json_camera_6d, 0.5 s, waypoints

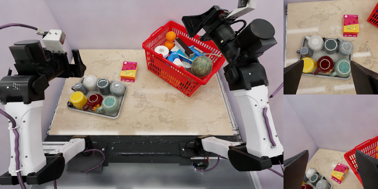R 179 -255 479, -43 -87 25, 80 -24 55, 87. L -282 -117 582, 10 -52 85, 99 8 -7, 87. Camera 855, 0 -48 -88
{"right": {"position": [0.179, -0.255, 0.479], "rotation": [0.417, -0.439, -0.796, 0.798, -0.242, 0.552], "gripper": 0.087}, "left": {"position": [-0.282, -0.117, 0.582], "rotation": [0.030, -0.851, -0.525, 0.995, 0.077, -0.068], "gripper": 0.087}}

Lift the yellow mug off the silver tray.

{"right": {"position": [0.179, -0.255, 0.479], "rotation": [0.418, -0.439, -0.796, 0.798, -0.242, 0.552], "gripper": 0.087}, "left": {"position": [-0.299, -0.056, 0.626], "rotation": [0.144, -0.941, -0.307, 0.977, 0.184, -0.106], "gripper": 0.087}}
